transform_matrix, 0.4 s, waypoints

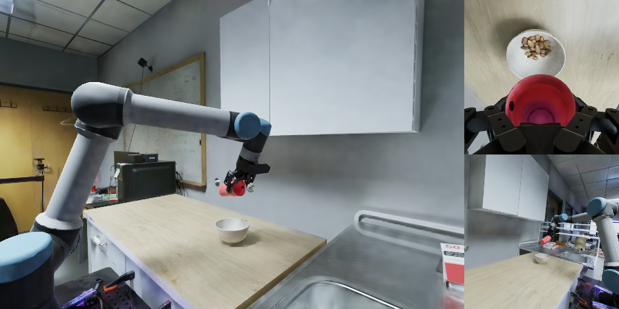R 634 -98 388, 5 47 -88, -99 12 0, 67. Camera -36 -699 579, 73 68 -5, 68 -73 0
matrix: -0.102 -0.993 0.055 0.634 -0.876 0.116 0.469 -0.098 -0.472 0.000 -0.882 0.388; gripper: 0.067

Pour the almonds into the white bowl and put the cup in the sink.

matrix: -0.118 -0.992 0.044 0.634 -0.912 0.126 0.391 -0.133 -0.393 0.006 -0.920 0.369; gripper: 0.027
